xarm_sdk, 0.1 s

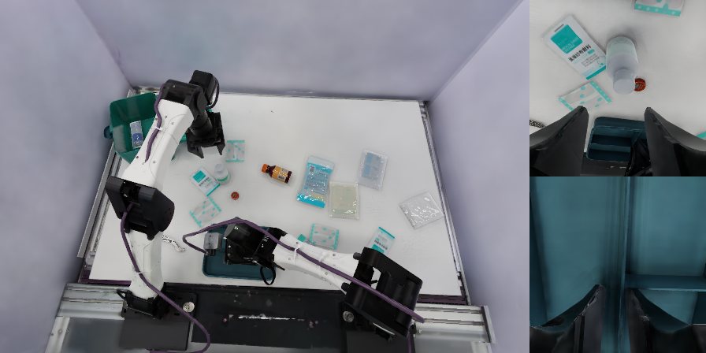R 154 80 23, -2 49 -87, 100 2 -1, 17. L 427 193 153, 14 0 -99, 23 -97 3, 52. Camera 49 10 866, 39 2 -92, 5 -100 0
right.set_servo_cartesian([153.7, 80.2, 23.2, -179.4, -29.2, 90.6])
right.set_gripper_position(160)
left.set_servo_cartesian([426.8, 193.4, 153.5, 178.0, -7.9, 13.4])
left.set_gripper_position(479)

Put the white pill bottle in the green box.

right.set_servo_cartesian([153.6, 80.2, 23.3, -179.4, -29.2, 90.6])
right.set_gripper_position(166)
left.set_servo_cartesian([414.1, 182.5, 128.4, 179.4, -2.1, 12.8])
left.set_gripper_position(482)
